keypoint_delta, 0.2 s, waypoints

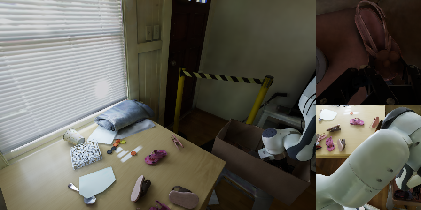R 809 833 601, 53 84 -10, 43 -37 -82, 39. Camera 754, 2 52 85, 100 -3 0

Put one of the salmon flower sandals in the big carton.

R500512502519485470485514534
